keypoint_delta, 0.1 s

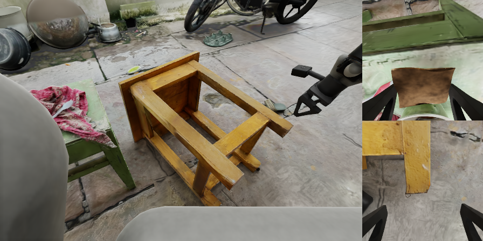R 410 400 446, -18 97 19, 76 1 65, 85. L -492 371 250, -6 98 18, -93 1 -36, 60. Base. Camera 845, 0 72 69, 100 0 0

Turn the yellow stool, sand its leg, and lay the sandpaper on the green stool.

R500500500496500497503500503 L501499500514499505486499494 B500500500
